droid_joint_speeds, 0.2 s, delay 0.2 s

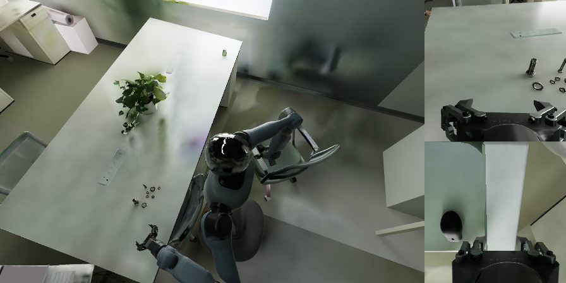R joints -150 46 28 96 -88 -28 -3, -161 -513 -117, 28 -32 -90, 77 63 2, 50. L joints 103 -42 -55 -126 -50 35 5, 411 322 133, 75 -24 -61, -29 -96 3, 103. Camera -28 362 1448, 15 -49 -86, -96 -29 0

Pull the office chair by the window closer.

[0.00, 0.32, -0.07, -0.04, -0.54, -0.03, -0.04, 0.53, 0.00, 0.00, 0.00, 0.00, 0.00, 0.00, 0.00, 0.00]
